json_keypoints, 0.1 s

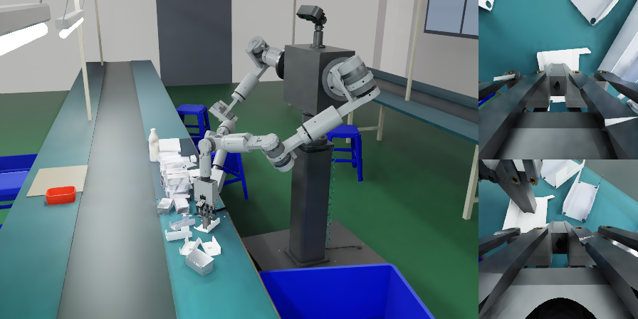R 492 47 27, 46 45 -77, 71 -71 2, 0. L 494 130 16, 1 0 -100, 62 -78 1, 0. Camera 924 1745 915, -31 -89 -34, -94 33 0
{"right": {"points": [436.5, -6.5, 118.7, 484.9, 54.0, 26.6, 499.1, 39.9, 26.9]}, "left": {"points": [493.2, 130.7, 136.4, 500.0, 122.4, 16.4, 487.6, 138.1, 16.3]}}

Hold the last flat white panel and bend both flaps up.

{"right": {"points": [434.3, -4.8, 123.5, 481.9, 57.0, 31.7, 496.0, 42.9, 31.7]}, "left": {"points": [491.9, 129.7, 134.5, 498.9, 121.6, 14.6, 486.3, 137.2, 14.5]}}
